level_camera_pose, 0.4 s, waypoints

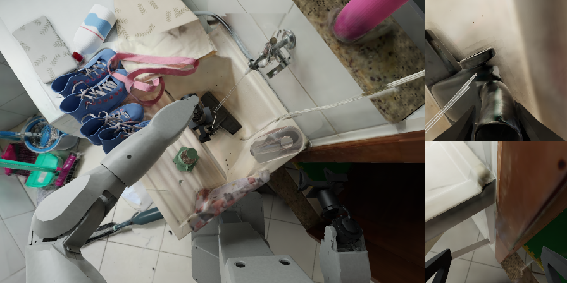R 402 660 -38, 0 62 78, 100 -2 1, 89. L -6 810 167, 20 97 -10, -94 16 -29, 40. Camera 933, 4 99 11, 100 -4 0
R601665240500562578600498501089 L498702292520597490406516471040

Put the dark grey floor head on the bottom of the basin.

L499704291520597490406517471015
